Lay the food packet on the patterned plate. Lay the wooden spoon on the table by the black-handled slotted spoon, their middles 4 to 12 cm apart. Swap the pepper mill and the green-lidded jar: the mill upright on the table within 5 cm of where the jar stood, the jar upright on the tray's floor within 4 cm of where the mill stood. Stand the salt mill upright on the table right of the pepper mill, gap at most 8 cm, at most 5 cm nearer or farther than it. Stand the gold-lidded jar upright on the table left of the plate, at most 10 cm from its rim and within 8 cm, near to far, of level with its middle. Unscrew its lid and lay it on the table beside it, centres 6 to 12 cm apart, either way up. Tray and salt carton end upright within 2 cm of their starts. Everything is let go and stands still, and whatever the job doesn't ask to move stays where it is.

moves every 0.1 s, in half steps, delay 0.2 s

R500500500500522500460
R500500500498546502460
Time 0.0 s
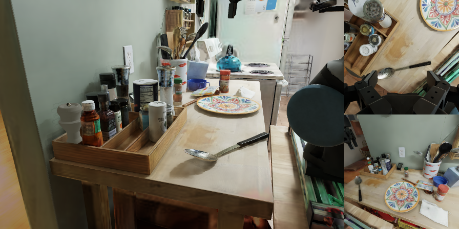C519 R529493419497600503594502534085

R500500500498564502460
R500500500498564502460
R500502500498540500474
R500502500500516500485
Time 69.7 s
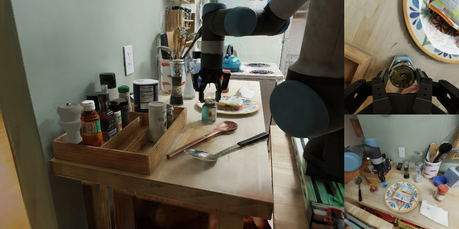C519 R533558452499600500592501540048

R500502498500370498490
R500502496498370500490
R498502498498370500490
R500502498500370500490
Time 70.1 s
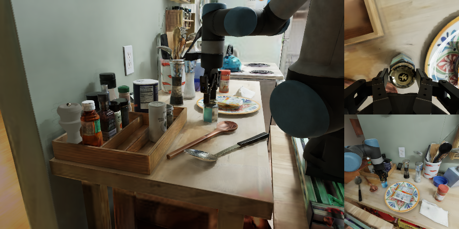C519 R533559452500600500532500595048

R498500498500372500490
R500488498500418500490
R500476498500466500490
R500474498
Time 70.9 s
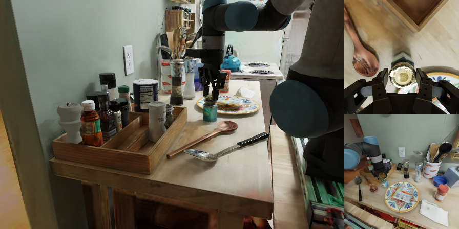C519 R533555452500600500457500590048

R494498496498504500490
R486498484498510500490
R477496469500520500490
R467496455500528500490
R463496445500534500490
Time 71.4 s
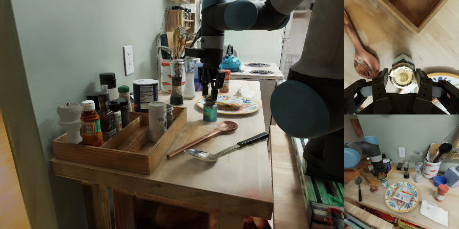C519 R530554449500600500465500594048

R463496441500534500490
R467496443500532500490
R475498453500526500490
R485500468498518498490
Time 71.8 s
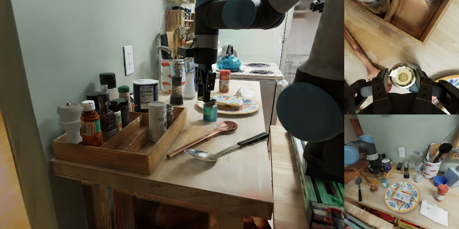C519 R525553440500600500483500599048

R494502482500508498490
R498502492
R500502496
hold
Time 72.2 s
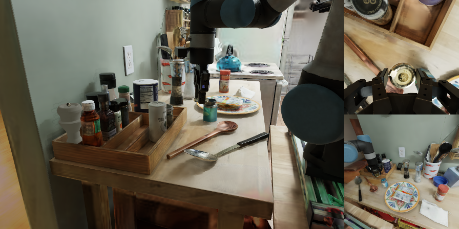C519 R523553436500600500491500600048

hold
R498514498
R494548496
R490588494
R490612486
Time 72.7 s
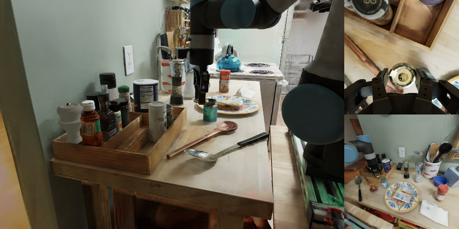C519 R522556436500600500491500600048

R494606482
R498576482
R502536488
R502510494
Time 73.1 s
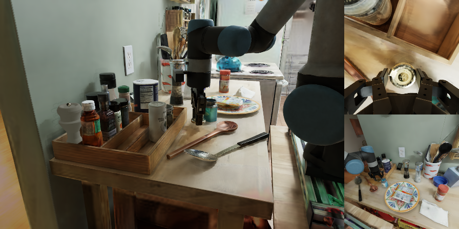C519 R521574434500600500491500600048

R502502496
hold
hold
R500502498498500500537
R500500498498500500537
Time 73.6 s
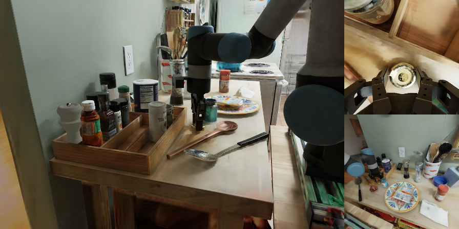C519 R521575433500600500491500600048

R500496500500500500537
R500492502500500500530
R500494502500500500518
R500496500500500500506
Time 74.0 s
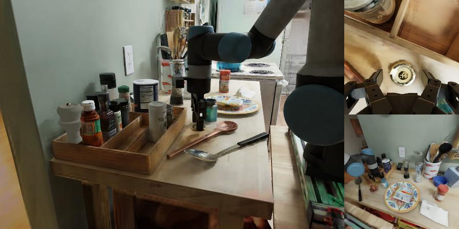C519 R521575433501600500491500600079

hold
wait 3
R498488506
R496456514
R495416524
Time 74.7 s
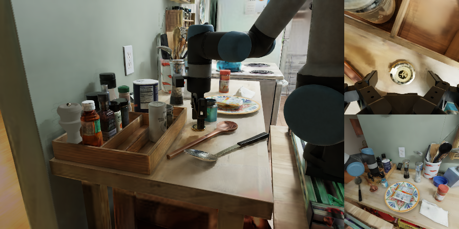C519 R521574433501600500491500600085

R499380526
R505368520
R510378512
R510414506
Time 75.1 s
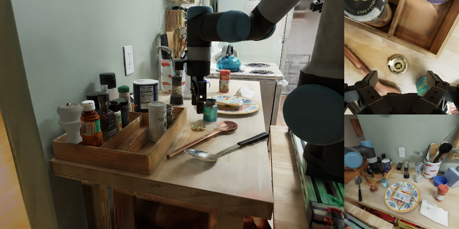C519 R521556436501600499491501600085

R506458504
R502488504
R500498504
R500498504
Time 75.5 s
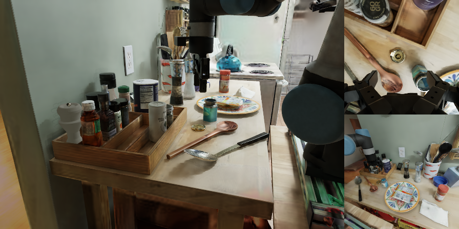C519 R522545437501600500491500600085

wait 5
R498482506
R496436518
R495376528
R501338528
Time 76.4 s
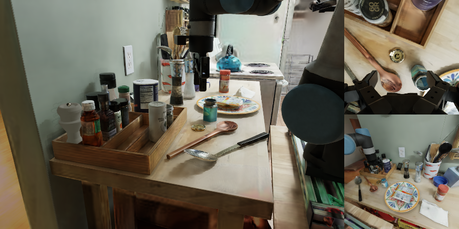C519 R522538439501600500491501600085

R510338518
R512382506
R506442500
R502486500
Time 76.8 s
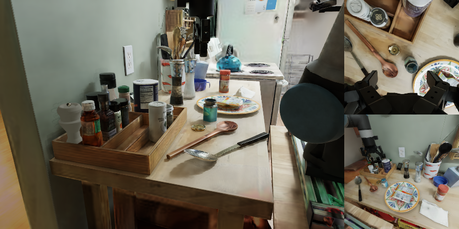C519 R523514442501600500491500600085

hold
hold
hold
hold
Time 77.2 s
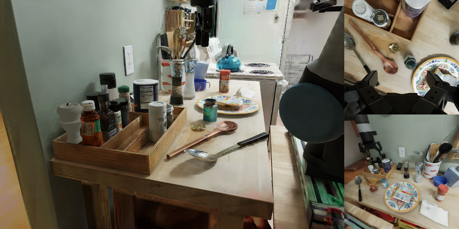C519 R523512442501600500491500600085

hold
hold
hold
hold
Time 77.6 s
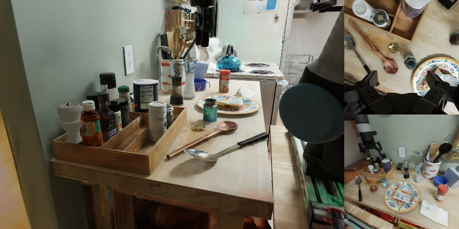C519 R523512442501600500491500600085

hold
hold
hold
hold
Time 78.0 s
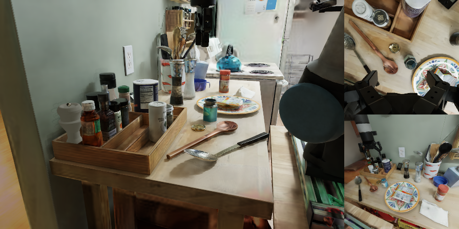C519 R523512442501600500491500600085

hold
hold
hold
hold
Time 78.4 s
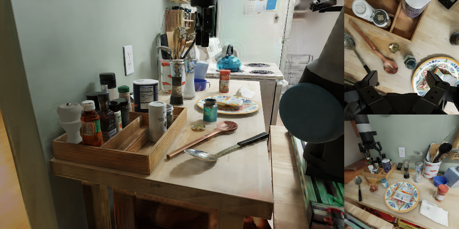C519 R523512442501600500491500600085

done
